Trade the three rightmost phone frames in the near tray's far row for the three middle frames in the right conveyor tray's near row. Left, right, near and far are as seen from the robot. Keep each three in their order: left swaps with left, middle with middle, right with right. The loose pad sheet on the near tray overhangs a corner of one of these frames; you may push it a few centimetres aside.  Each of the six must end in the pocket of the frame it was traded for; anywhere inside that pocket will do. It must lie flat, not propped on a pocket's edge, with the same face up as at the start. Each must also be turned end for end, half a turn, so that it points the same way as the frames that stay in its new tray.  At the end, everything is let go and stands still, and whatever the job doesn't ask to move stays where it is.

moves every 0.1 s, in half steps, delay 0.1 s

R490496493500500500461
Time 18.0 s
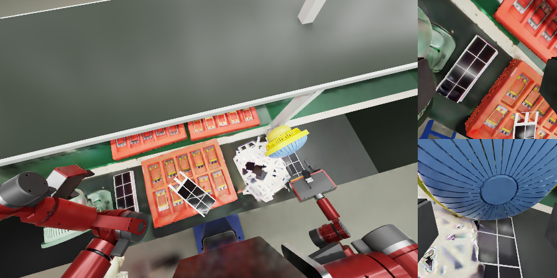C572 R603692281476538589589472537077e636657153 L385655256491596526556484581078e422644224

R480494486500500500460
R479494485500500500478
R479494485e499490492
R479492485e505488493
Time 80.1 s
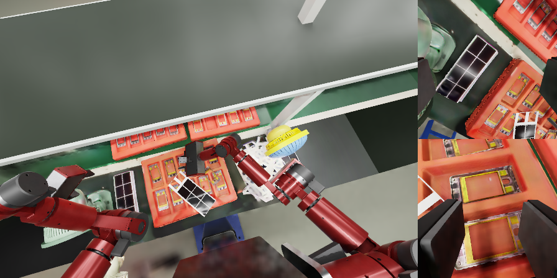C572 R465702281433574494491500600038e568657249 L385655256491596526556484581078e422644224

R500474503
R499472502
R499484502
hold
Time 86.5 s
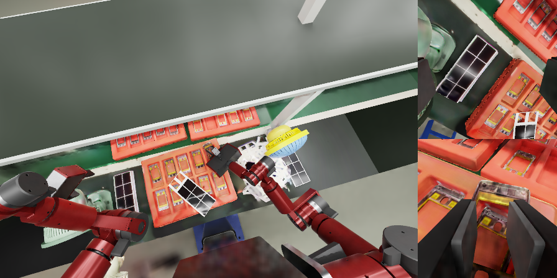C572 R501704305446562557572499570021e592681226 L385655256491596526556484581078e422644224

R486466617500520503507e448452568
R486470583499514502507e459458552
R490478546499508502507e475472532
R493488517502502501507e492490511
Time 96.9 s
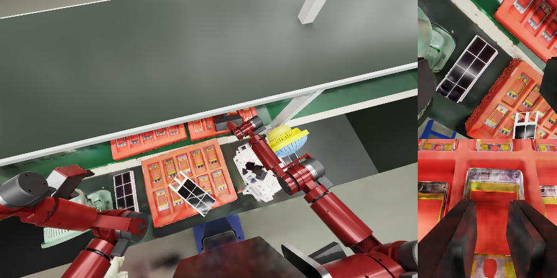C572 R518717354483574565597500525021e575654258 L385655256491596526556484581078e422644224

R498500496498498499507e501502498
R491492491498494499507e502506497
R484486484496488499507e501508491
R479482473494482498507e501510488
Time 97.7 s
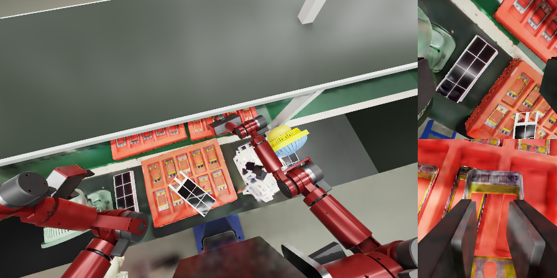C572 R511710344470579553588500548021e576657255 L385655256491596526556484581078e422644224

R466450444498460503507e503516482
R470448442500458503507e501514484
R474446443504458505507e501514484
R480446445505460506507e501514484
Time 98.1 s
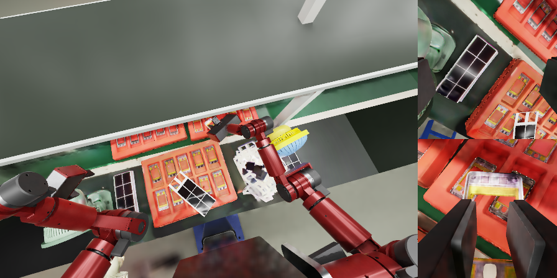C572 R504698331453579540567502574021e576661251 L385655256491596526556484581078e422644224

R485452451505466506507e500512486
R490460459507472507507e501510488
R492468470507478505507e501508491
R497484483503488502507e500502497
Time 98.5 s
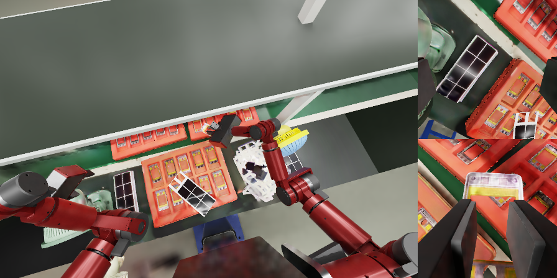C572 R501689321441575530546501589021e577663248 L385655256491596526556484581078e422644224

R499494494502496501507e500502497
R500500497500500500507
R498500499500500500507
R500500500500500500507
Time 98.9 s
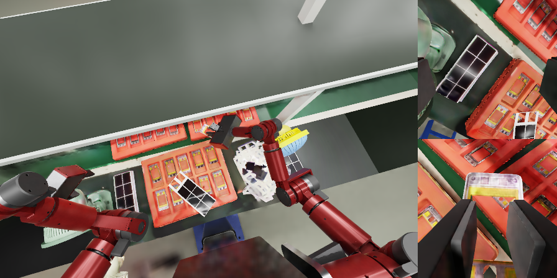C572 R500687320440574529543500590021e577664248 L385655256491596526556484581078e422644224

R500500500500500500507
R498502496500496500507e500498503
R497512483501488496507e500498503
R496524468499476492507e502498504
R493532454498466489507e503496507
R496536443498458489507e503498507
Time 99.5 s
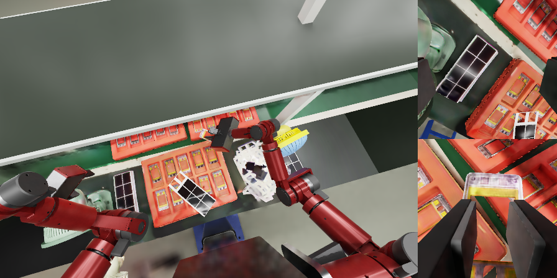C572 R499691314439577520530499595021e577663248 L385655256491596526556484581078e422644224

R496538432497450491507e503498507
R501538425497446493507e503498507
R506534421498442496507e505498506
R510530419497442498507e504498508
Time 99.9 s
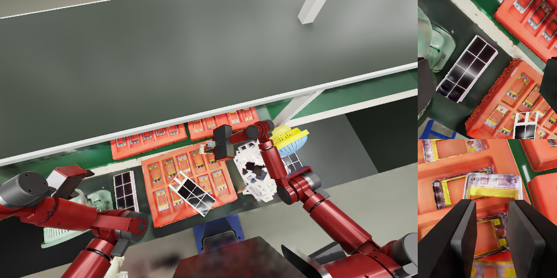C572 R499699297441581494489499599021e577663250 L385655256491596526556484581078e422644224

R515524423496444502507e504496508
R519518428494446505507e504496508
R519512435493452507507e503496509
R516506445496458509507e503496507
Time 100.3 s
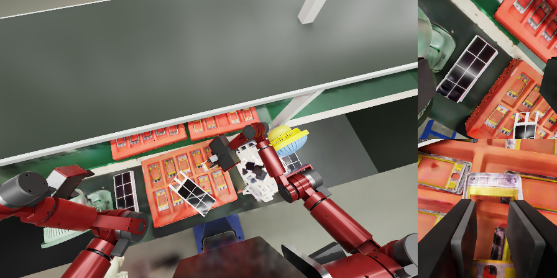C572 R502704280448579466447502585021e578662251 L385655256491596526556484581078e422644224

R515504457496466509507e504498505
R515502469495476507507e502498504
R509500484498486503507e500498503
R501500496499496502507e500500503
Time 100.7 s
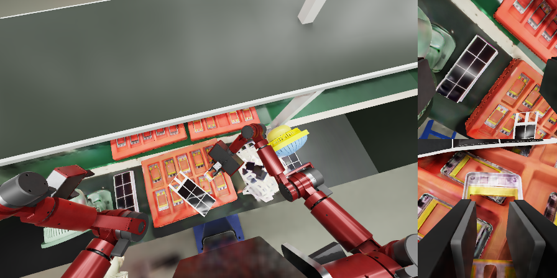C572 R506705271453574452429500570021e579662252 L385655256491596526556484581078e422644224

R500500500500500500507
R502500501500500500507
R500500500500500500507
R500500500500500500507
R500500500500500500507
R500510500500500500507
R499518502500500500507
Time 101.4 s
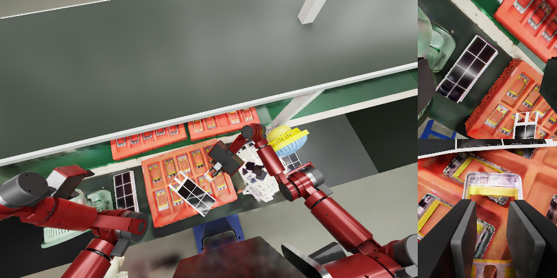C572 R506705271453574452428500570021e579662252 L385655256491596526556484581078e422644224

R500518500500500500507
R500514500500500500507
R500512500500500500507
R502512501500500500507
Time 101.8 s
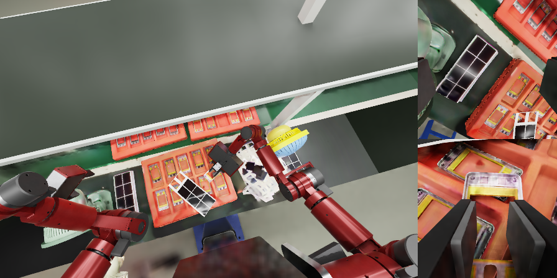C572 R505708271453574452428500570021e579662252 L385655256491596526556484581078e422644224

R503510500500500500507
R501504498500500500496
hold
hold
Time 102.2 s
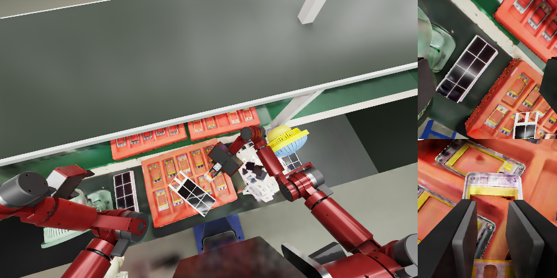C572 R506710271453574452428500570019e579663252 L385655256491596526556484581078e422644224

hold
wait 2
R500494500
R500488500
R500488500
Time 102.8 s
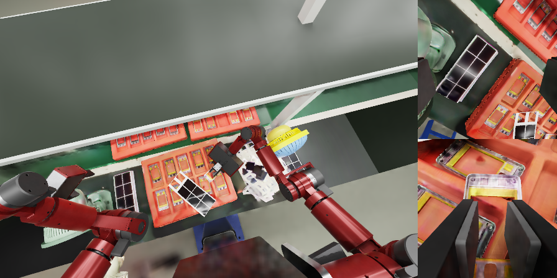C572 R506709271453574452428500570018e579662252 L385655256491596526556484581078e422644224

R499490502
R499482502500500500536
R500474500500500500536
R499478502500500500519
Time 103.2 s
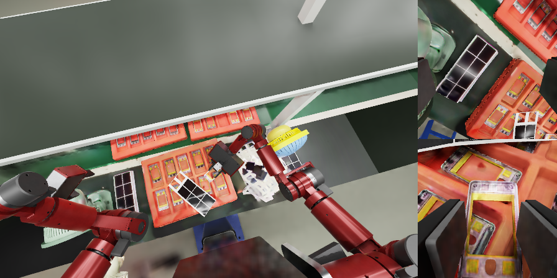C572 R506706271453574452428500570045e579662253 L385655256491596526556484581078e422644224

R497490500
hold
hold
hold
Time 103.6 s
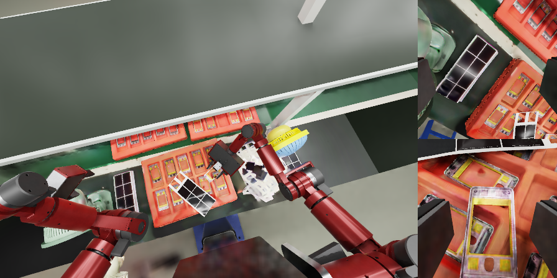C572 R506704271453574452428500570055e578661253 L385655256491596526556484581078e422644224

R489500509501508498500e496498499
R458502532502524497500e486488502
R429504553502538497500e474474506
R415504563503546495500e464466506
R414500560502546497500e463462504
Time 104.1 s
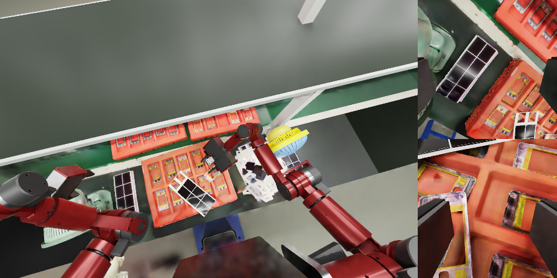C572 R494705281446576465446500584054e575658253 L385655256491596526556484581078e422644224

R429496546501536498500e471466504
R456494525500522500500e481478503
R484496509500508500500e493492500
hold
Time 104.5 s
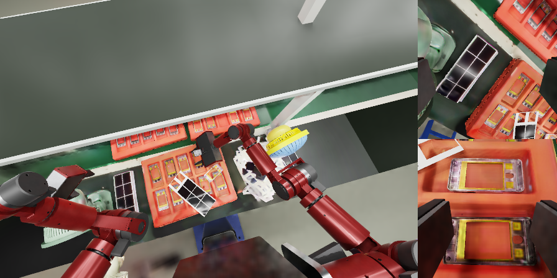C572 R482705289440577479468500595054e570653254 L385655256491596526556484581078e422644224

hold
hold
hold
R503512500500498500467
R507524497500498500467
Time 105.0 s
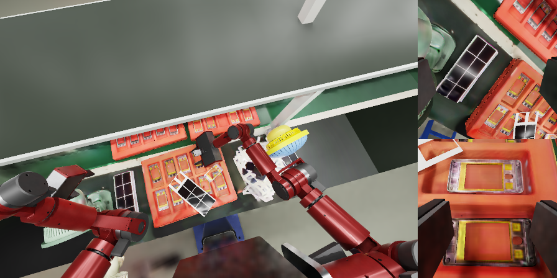C572 R482705289440577479467500595046e570653254 L385655256491596526556484581078e422644224

R508526499500498500484
R506518499
R503516500
R503522500
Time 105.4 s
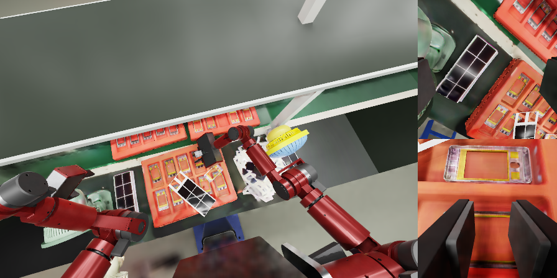C572 R483709289440577479466500594023e570653254 L385655256491596526556484581078e422644224

R503522500
R500512500
R500506500
R500508500
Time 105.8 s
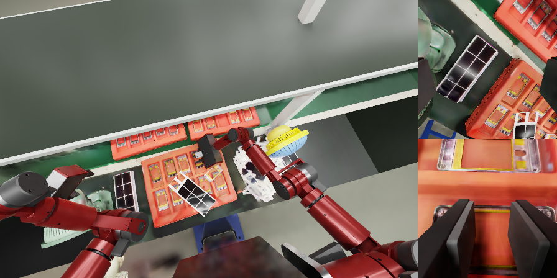C572 R483713289440577479466500594023e570653254 L385655256491596526556484581078e422644224

R500506500500500500506
R502504501500500500506
R502502501500500500512
R500502500500500500510
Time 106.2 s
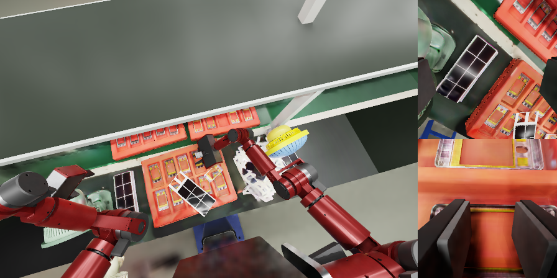C572 R483714289440577478466500594030e570653254 L385655256491596526556484581078e422644224

R500490500500500500506
R502476501500500500506
R502476501501500498506
R500478500501500498506
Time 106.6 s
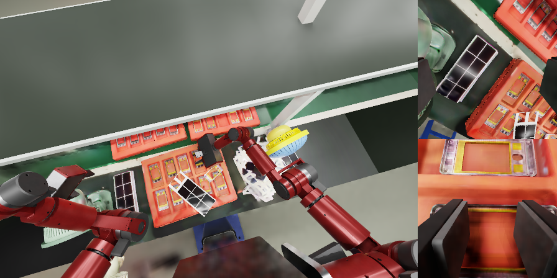C572 R483711289441578479467500594031e570653254 L385655256491596526556484581078e422644224

R498474499502500501506
R500476500502500501506
R500490500500500500506
R499500502500500500506e492494497
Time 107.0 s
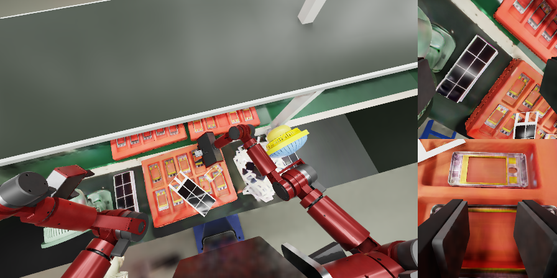C572 R483706289441578479467500594031e570654253 L385655256491596526556484581078e422644224

R500500500500500500506
R498498496499500502506
R500500500500500500506
R500500500500500500506
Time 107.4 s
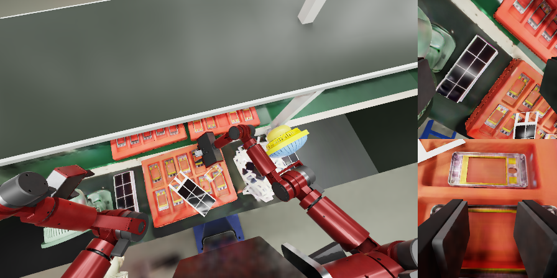C572 R483706289441578479466500594031e569654252 L385655256491596526556484581078e422644224

R505500506500512500506
R512500511497524500506
R518502510497530500506
R519502511500534500506
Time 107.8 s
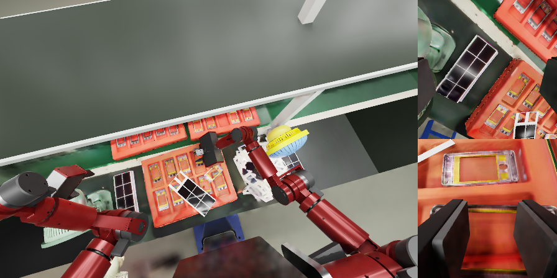C572 R485705291438577486479501598031e570658248 L385655256491596526556484581078e422644224

R519502511500536500506
R519502511500536500506
R519502511500534500506
R519502511500534500506
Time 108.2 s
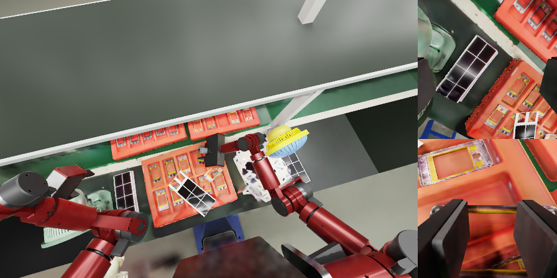C572 R489705294437577504507500600031e572666238 L385655256491596526556484581078e422644224

R516502511500536500506
R514502508500534500506
R513502506500534500506
R513502506498536499506
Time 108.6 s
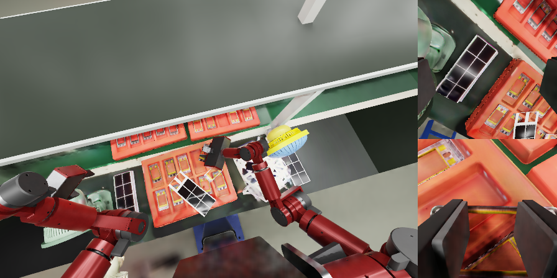C572 R493705297440577521534500594032e572670229 L385655256491596526556484581078e422644224

R511500505498534499506
R511500505500534500506
R506500502500518500506
R504500501500516500506
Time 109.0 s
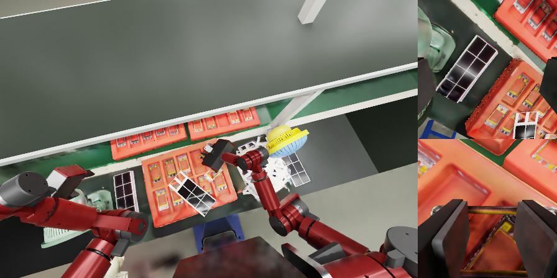C572 R495705299448578535556500583031e570671222 L385655256491596526556484581078e422644224

R511500508500528500506
R508500503500520500506
R506500502500518500506e503504495
R507500505500522500506e504504498
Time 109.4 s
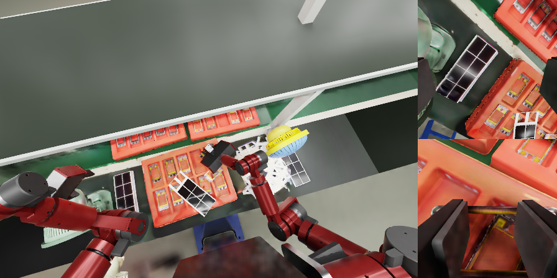C572 R496705300454578543569501572031e568670218 L385655256491596526556484581078e422644224

R509500509501520498506
R507500505500514500506
R504500501500512500506
R508500503500516500506
